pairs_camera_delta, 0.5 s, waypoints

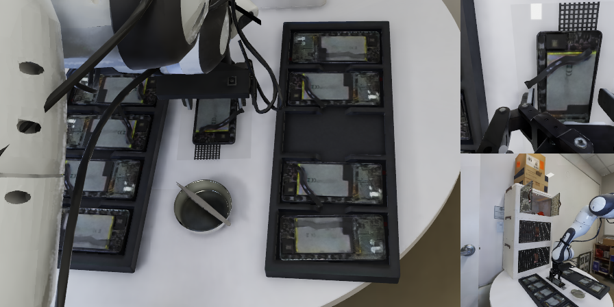R -24 -82 1081, 12 53 84, -99 1 13, 82. Camera 864, -12 -54 -83

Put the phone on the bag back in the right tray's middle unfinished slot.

position x=+1 y=+2 z=+0 rotation rx=-0.7 ry=-0.4 rz=-0.3 grip=-1
